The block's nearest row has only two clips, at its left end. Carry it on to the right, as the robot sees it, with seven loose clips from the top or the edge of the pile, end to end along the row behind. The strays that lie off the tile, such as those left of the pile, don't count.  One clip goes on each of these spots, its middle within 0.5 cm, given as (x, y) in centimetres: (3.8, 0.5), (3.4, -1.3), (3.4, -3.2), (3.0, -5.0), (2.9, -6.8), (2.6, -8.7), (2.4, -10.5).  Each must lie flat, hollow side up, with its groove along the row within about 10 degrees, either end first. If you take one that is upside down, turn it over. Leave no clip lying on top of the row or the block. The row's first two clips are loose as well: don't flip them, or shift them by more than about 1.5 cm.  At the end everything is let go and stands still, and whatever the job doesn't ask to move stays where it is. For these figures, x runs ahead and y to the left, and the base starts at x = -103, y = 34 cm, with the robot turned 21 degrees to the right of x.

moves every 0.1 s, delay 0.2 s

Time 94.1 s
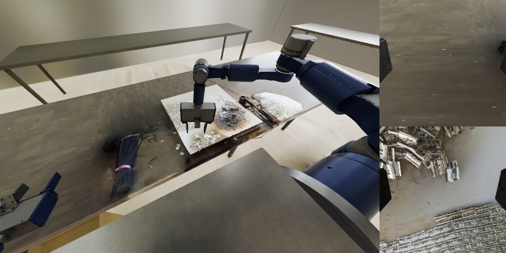C550 R509631354499600501400499497085e580545354 L368615284460535584591502542086e341575179 E475550

R500502498500491499500
R500502499500497499500
R500504500500498500500
R500504500
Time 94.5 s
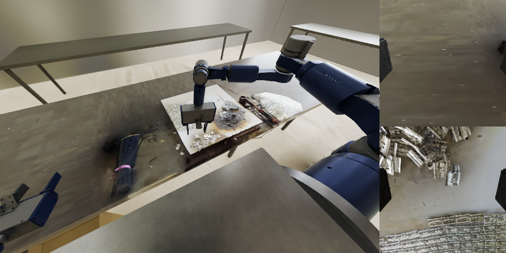C550 R509631353500600501401500483085e580546354 L368615284460535584591502542086e341575179 E475550

R500503500
hold
hold
hold
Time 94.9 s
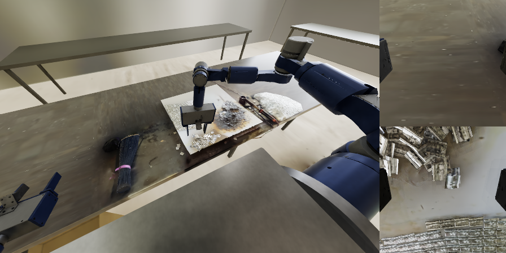C550 R509633353500600501402500481085e580546355 L368615284460535584591502542086e341575179 E475550

hold
R501501498495503499460
R502502496490507499460
R501502496491506499460
R501502496492505499460
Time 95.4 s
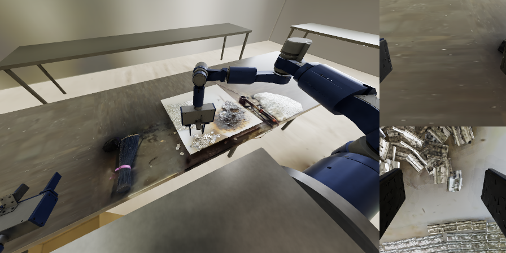C550 R510634352501600494401500486050e580548355 L368615284460535584591502542086e341575179 E475550

R501502495491507499469
R501502495490507499484
R500501498494504500500
R500502498493505500500
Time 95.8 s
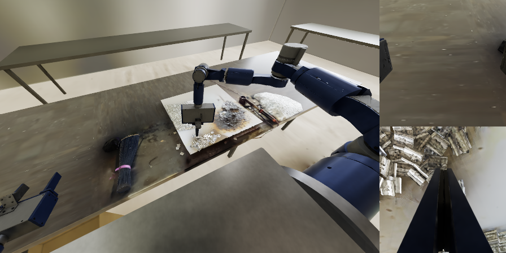C550 R510635351501598480400500495000e579551355 L368615284460535584591502542086e341575179 E475550

R501503496489508500500
R501502497492507500500
R500502499496503500500
R500504499497502500500
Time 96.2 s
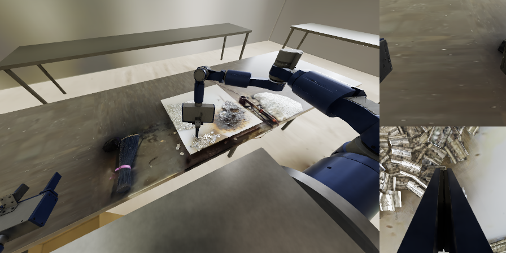C550 R510636350499595470400500503000e579554355 L368615284460535584591502542086e341575179 E475550

R500504499
R500503500
hold
R500501500
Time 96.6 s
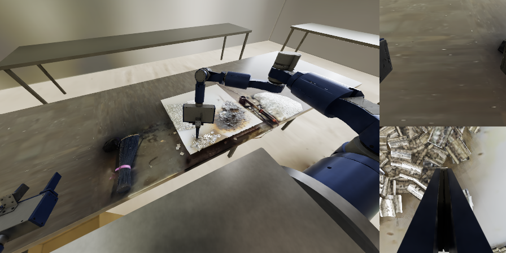C550 R511637350498594467400501506000e579556355 L368615284460535584591502542086e341575179 E475550

R500502500
hold
R500501500
R500502500
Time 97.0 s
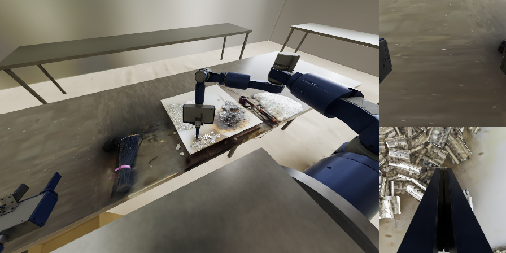C550 R511638349498594466400500506000e579557355 L368615284460535584591502542086e341575179 E475550

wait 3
R500499500
R501498500
R501498500
hold
R500499501
R501500503
R501500503
R501500504
R501500504
R501500505
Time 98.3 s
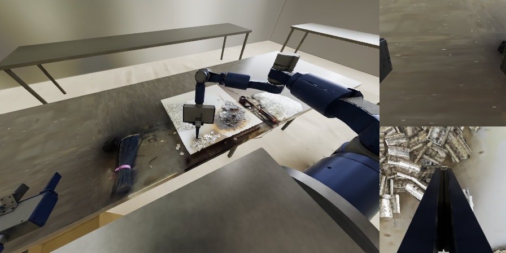C550 R511638350498594466400500506000e579557355 L368615284460535584591502542086e341575179 E475550

R501501505
R501501505
R501502505
R502503504
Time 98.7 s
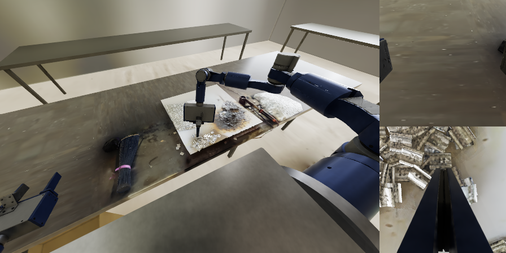C550 R512639353498594466400500506000e579557355 L368615284460535584591502542086e341575179 E475550

R502503504
R501502506
R501501506
R502500506
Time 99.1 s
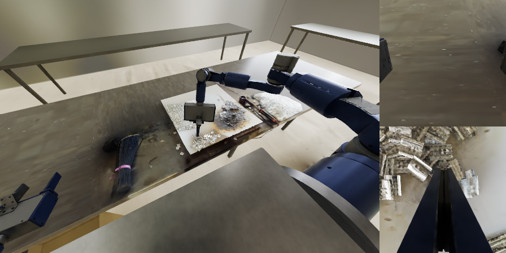C550 R512639354498594466400500506000e579557355 L368615284460535584591502542086e341575179 E475550

R502500505
R502500505
R502500505
R502500505
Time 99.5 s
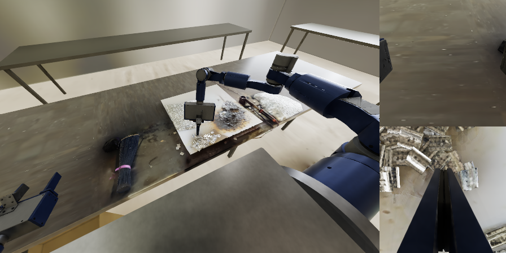C550 R512639356498594466400499505000e578557355 L368615284460535584591502542086e341575179 E475550

R501500504
hold
hold
R501499501
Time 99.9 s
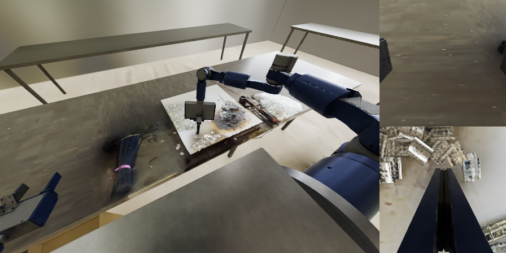C550 R512639357498594466400500506000e578557355 L368615284460535584591502542086e341575179 E475550

R500500500
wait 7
R501495501
R501491501
R500487501506496500540
R500483501512491500540
R500485505514490500540
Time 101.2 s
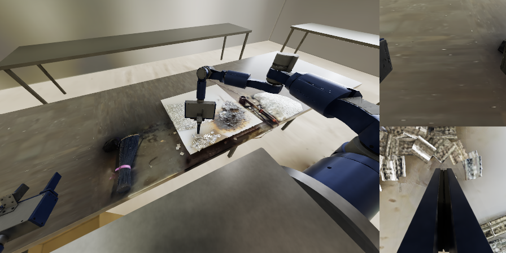C550 R513637358499595470400500503020e579555355 L368615284460535584591502542086e341575179 E475550

R499488508515490501540
R498494508513491501530
R498500507510493501511
R499502506508495501500
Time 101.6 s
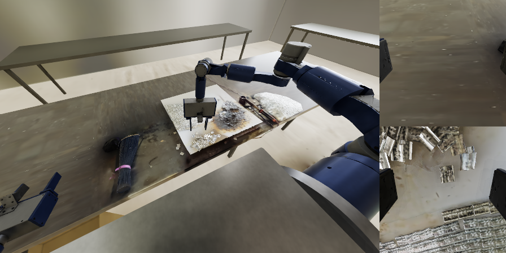C550 R512632360501600490401500488084e581549355 L368615284460535584591502542086e341575179 E475550

R500501504505496501500
R500502502503498500500
R500503501
R500504500501499500500
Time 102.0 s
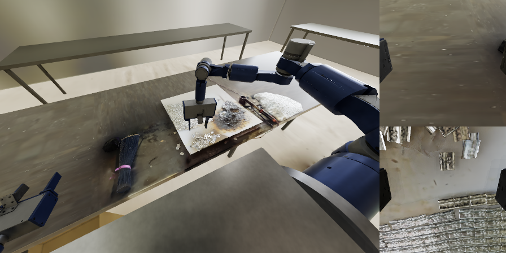C550 R512633362500600499402500482085e582548355 L368615284460535584591502542086e341575179 E475550

R500503500
hold
hold
hold
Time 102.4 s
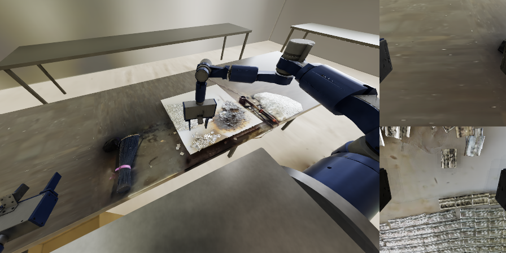C550 R512634363500600500402500482085e582548355 L368615284460535584591502542086e341575179 E475550

hold
R499502499500500500495
R499504499500500500495
R499504499500500500489
R499502499500500500489
R499503500500500500489
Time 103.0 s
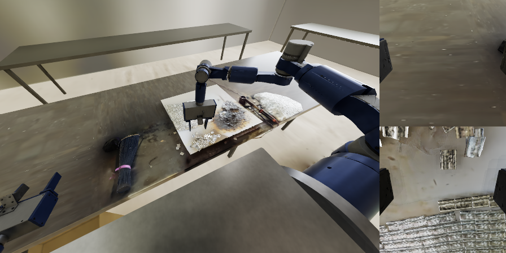C550 R512635362500600500402500481078e582548355 L368615284460535584591502542086e341575179 E475550

R498504500500500500489
R498504499500500500489
R499502499500500500489
R500503500500500500489
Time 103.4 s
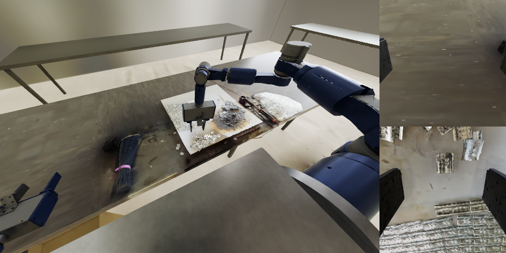C550 R511637362500600500402500481059e581549355 L368615284460535584591502542086e341575179 E475550

R500504500500499500489
R500503499500499500489
R499503500500500500489
R500504500500500500489
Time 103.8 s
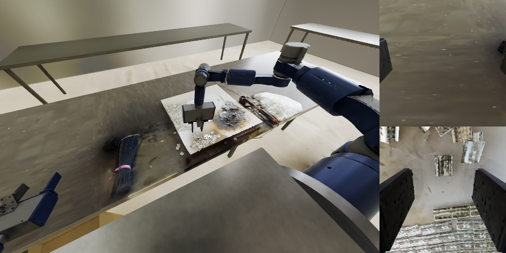C550 R511638362500600500402500480044e581550355 L368615284460535584591502542086e341575179 E475550

R500503500500500500489
R500503500500500500491
R500502500500500500495
R500502500
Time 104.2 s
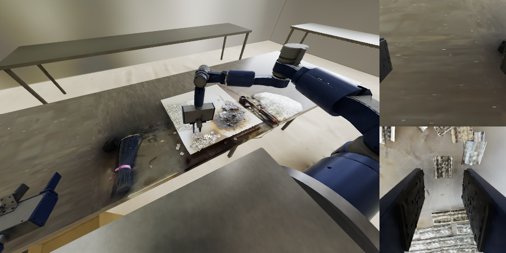C550 R510640362500600500402500480026e581551355 L368615284460535584591502542086e341575179 E475550

hold
R500501500
R500502500
hold
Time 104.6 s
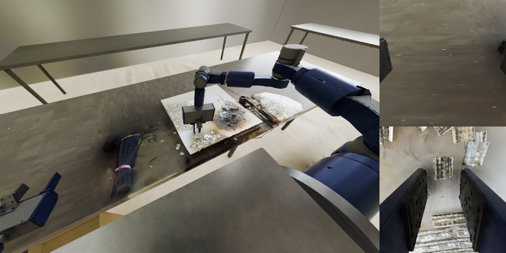C550 R511640362500600500402500480025e581551355 L368615284460535584591502542086e341575179 E475550

R500501500
hold
hold
R500499500
R500498500
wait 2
R500500500
R500500500500500500495
R500500500500500500495
R500500500500500500489
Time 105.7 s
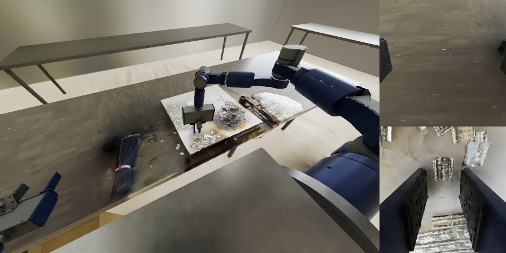C550 R511641362500600500402500480022e581552355 L368615284460535584591502542086e341575179 E475550

R500500500500500500489
R500500500500500500492
R500500500500500500494
R500500500500500500494
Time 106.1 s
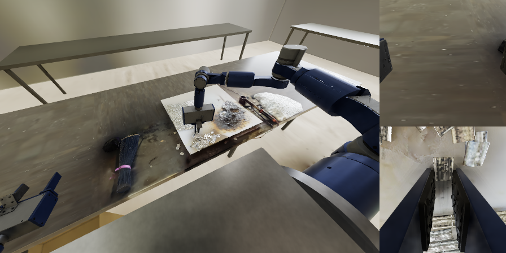C550 R511641362500600500402500480012e581552355 L368615284460535584591502542086e341575179 E475550

R500500500500500500495
R500500500500500500495
R500500500500500500505
hold
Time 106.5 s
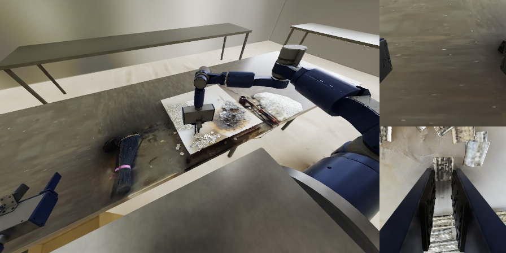C550 R511641362500600500402500480012e581552355 L368615284460535584591502542086e341575179 E475550

hold
hold
R500495500
R500491500
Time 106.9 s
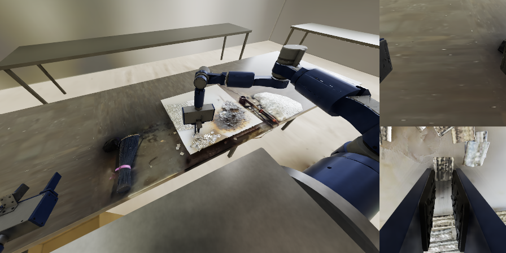C550 R511641362500600500402500480012e581551355 L368615284460535584591502542086e341575179 E475550

R500491500500506500500
R500491500500513500500
R502491501500515500500
R503490502500516500500
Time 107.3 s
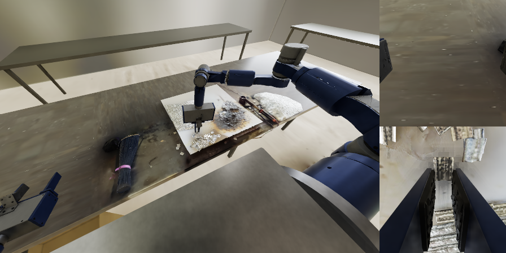C550 R511638362500600500400500490012e581550355 L368615284460535584591502542086e341575179 E475550

R505491504500517500500
R507493506500516500500
R509495507500516500500
R510497507500517500500
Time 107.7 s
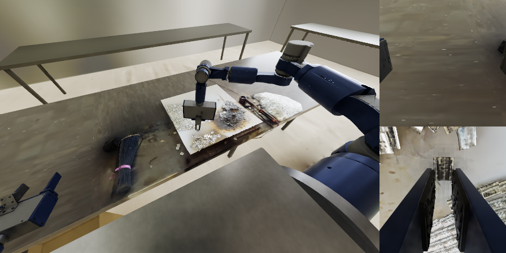C550 R512635363500600500401500513012e582549355 L368615284460535584591502542086e341575179 E475550

R509499507500517500500
R508499506500516500500
R508499506500516500500
R507499506500517500500
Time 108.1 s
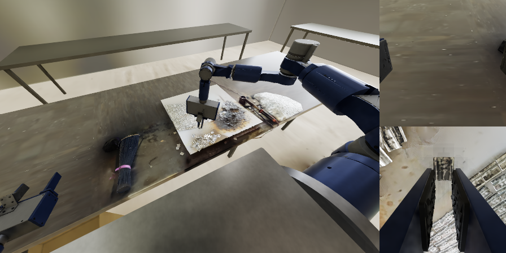C550 R516634366500600500407500538012e586548355 L368615284460535584591502542086e341575179 E475550

R506500505500517500500
R506500504500516500500
R505500504500516500500
R505501505500517500500
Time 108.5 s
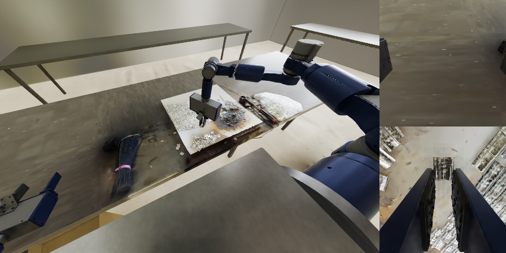C550 R520634369500600500422500563012e588548355 L368615284460535584591502542086e341575179 E475550

R504501505500517500500
R503501504500516500500
R501502503500516500500
R500503503500517500500
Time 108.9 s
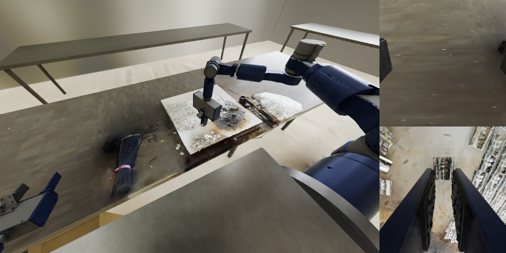C550 R521634370500600500441500580012e590548355 L368615284460535584591502542086e341575179 E475550

R499503502500516500500
R498503502500516500500
R498503501500510500500
R497503501
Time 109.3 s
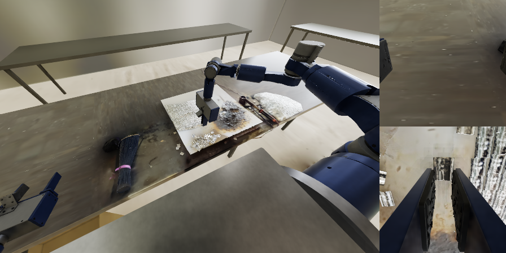C550 R521636372500600500464500593012e590549355 L368615284460535584591502542086e341575179 E475550

R497503501
R497503501
R497503501
R498502500
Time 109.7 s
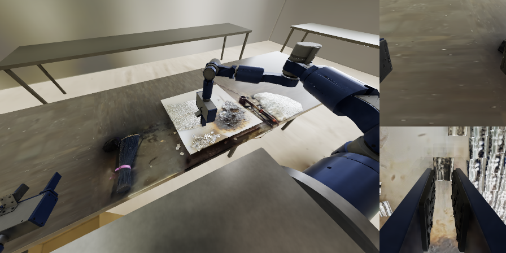C550 R520637372500600500467500594012e589550355 L368615284460535584591502542086e341575179 E475550

hold
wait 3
R498501501
R495503502
R496502502
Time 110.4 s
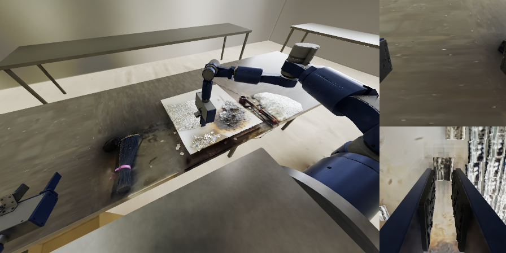C550 R520638372500600500467500594012e587550355 L368615284460535584591502542086e341575179 E475550

R497501501
R497502501
R497502501
R497502501
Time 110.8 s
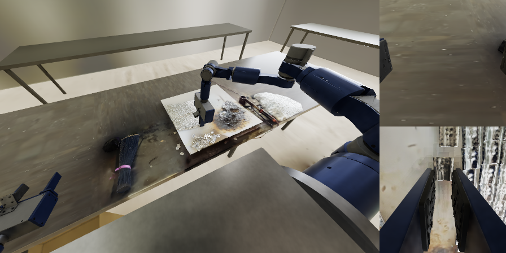C550 R518639373500600500467500594012e586551355 L368615284460535584591502542086e341575179 E475550

R497502501
R498501501
R498500500
hold
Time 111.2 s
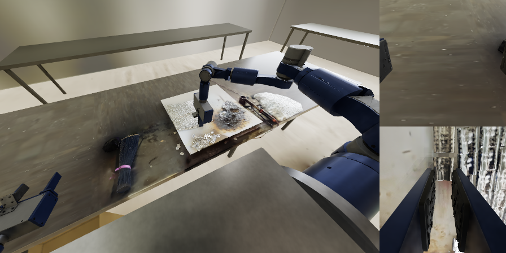C550 R517640374500600500467500594012e585552355 L368615284460535584591502542086e341575179 E475550

hold
hold
hold
R500500500500501500514
R500500500500501500507
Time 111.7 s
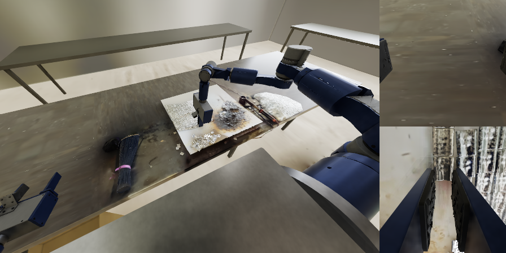C550 R517640373500600500467500594012e584552355 L368615284460535584591502542086e341575179 E475550

hold
hold
hold
hold
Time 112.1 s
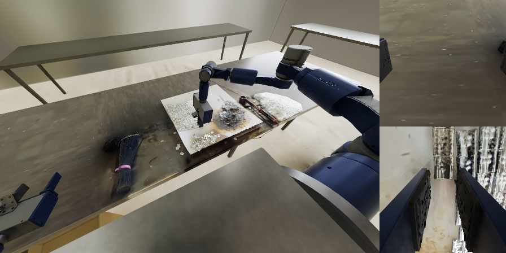C550 R517640373500600500467500594020e584551355 L368615284460535584591502542086e341575179 E475550

hold
R500496500
R500492500
R500487499500507500540
R499483499501513500540
R495484488501514500540
R492485477500514500527
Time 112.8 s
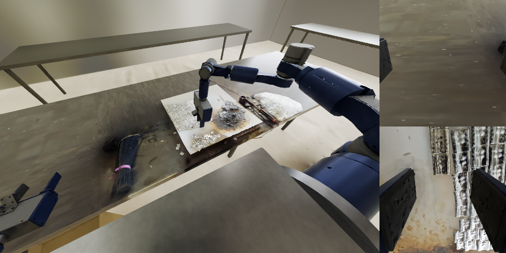C550 R516636374500600500475500597051e584550355 L368615284460535584591502542086e341575179 E475550

R490490472500511500508
R488495469500510500500
R489497472500509500500
R490499472500510500500
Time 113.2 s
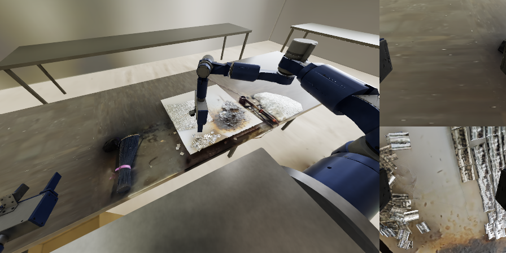C550 R512631362500600501498499600085e582547355 L368615284460535584591502542086e341575179 E475550

R489500469500512500500
R493499480500507500500
R494500483500508500500
R492500478500513500500
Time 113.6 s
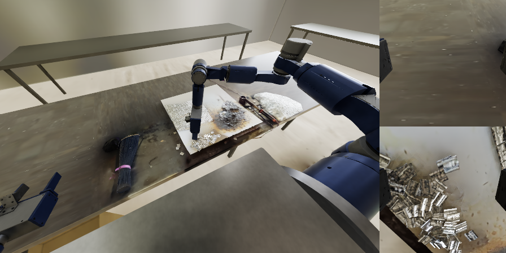C550 R508630350500600500511500599085e578547355 L368615284460535584591502543086e341575179 E475550

R495500485500506500500
R496501489500507500500
R495501486500512500500
R497500490500507500500
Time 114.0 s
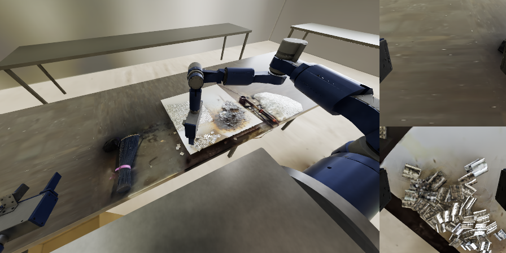C550 R506630344500600500528500596085e575547354 L368615284460535584591502542086e341575179 E475550

R497501491500507500500
R496501490500510500500
R497501492500508500500
R498502494500508500500
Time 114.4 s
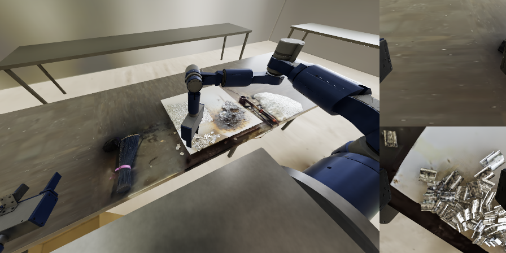C550 R504631339500600500541500591085e573548354 L368615284460535584591502542086e341575179 E475550

R498502495500509500500
R499502496500507500500
R499502497500505500500
R499503498
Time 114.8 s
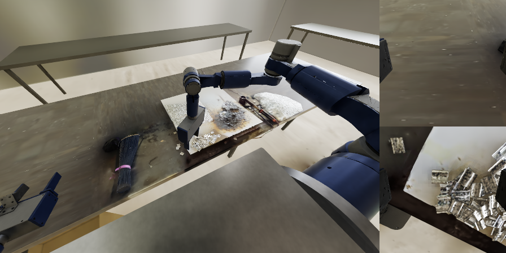C550 R503631337500600500552500585085e572548354 L368615284460535584591502542086e341575179 E475550

R500504499
R500505499
R500503500
hold
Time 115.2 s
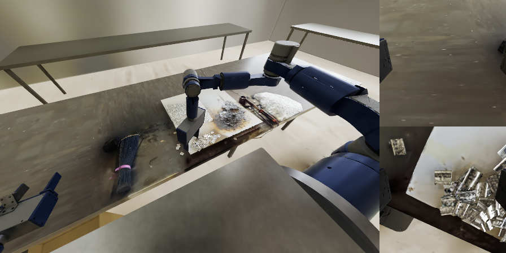C550 R503633337500600500554500584085e571549354 L368615284460535584591502542086e341575179 E475550

hold
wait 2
R502501499497501496460
R504502497494501492460
R503501497495500492460
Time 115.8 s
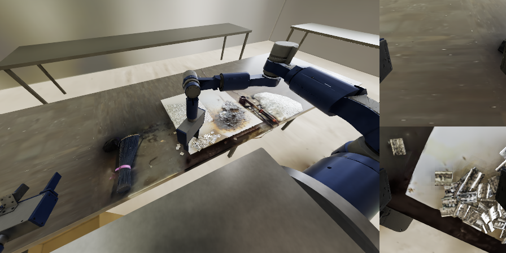C550 R504634337502600499554500584062e570550354 L368615284460535584591502542086e341575179 E475550

R503501497495500493460
R503502497495500492469
R503503497495500491484
R503503497493500490500
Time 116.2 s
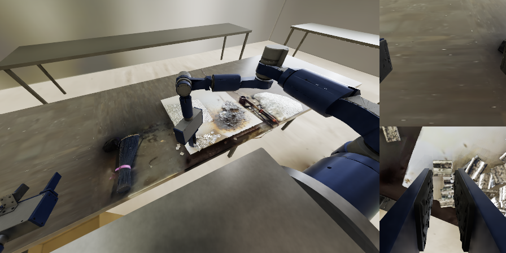C550 R505635336515599491555499584000e563552352 L368615284460535584591502542086e341575179 E475550

R503503497492500489500
R502501497495500493500
R501502498
R500503500
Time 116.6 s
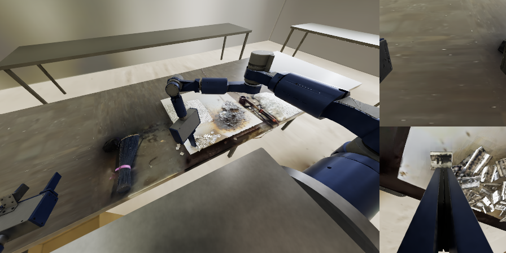C550 R506636335528594482555500584000e555554350 L368615284460535584591502543086e341575179 E475550

R500503500
R500503500
R500502500
R500501500
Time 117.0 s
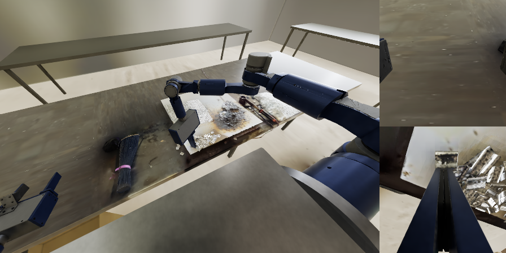C550 R506637334528594482554500584000e554555349 L368615284460535584591502542086e341575179 E475550

R500501500
R500502500
R500502500
R501501500
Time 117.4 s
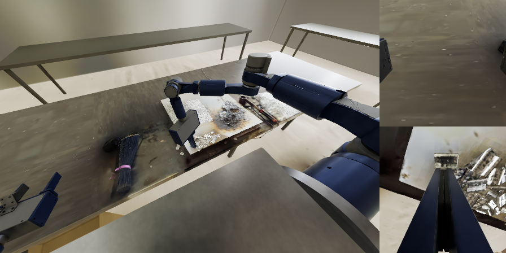C550 R506638334528594482554500584000e554555349 L368615284460535584591502542086e341575179 E475550

R500501500
R500502500
R500500500
R500500500
R500500500
R500498500
R500498500
hold
R499499502
R499500502
R498500502
R498500503
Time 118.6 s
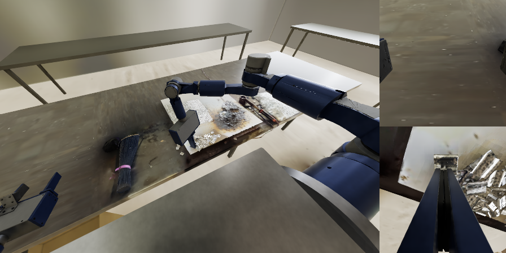C550 R506638334528594481555500584000e554556349 L368615284460535584591502542086e341575179 E475550

R498502504
R498503504
R498503503
R498504503
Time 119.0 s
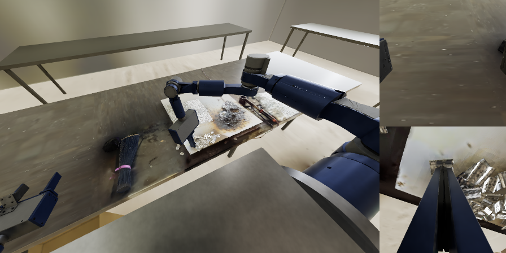C550 R506639336528594482555500584000e553556349 L368615284460535584591502542086e341575179 E475550

R497502504
R496500505
R496500506
R496500506
